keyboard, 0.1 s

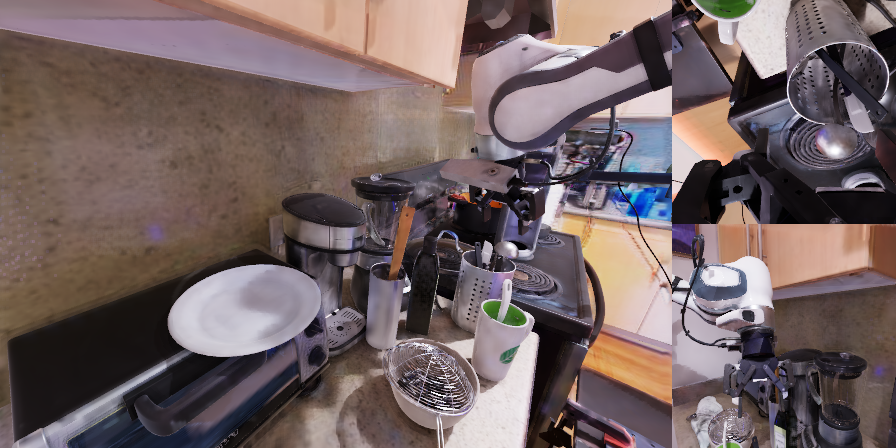R 369 194 551, 33 93 16, -42 -1 91, 75. Camera 486, 1 34 94, 100 -2 0

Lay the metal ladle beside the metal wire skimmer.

> d8 w10 i1 e2 l1
